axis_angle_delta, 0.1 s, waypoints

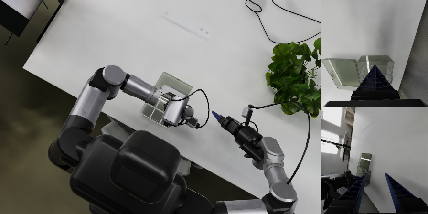R 399 -171 110, 34 76 -56, 17 -63 -76, 61. L 301 5 57, 0 -1 -100, -100 1 0, 1. Camera 108 -56 1491, 14 9 -99, 48 -88 -1

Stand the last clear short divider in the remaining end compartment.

right position: 0.0 0.0 0.0; rotation: -0.16 0.67 -0.73 0.5; gripper: 6.2
left position: 0.0 0.1 -1.0; rotation: -0.59 -0.39 -0.71 0.4; gripper: 0.0
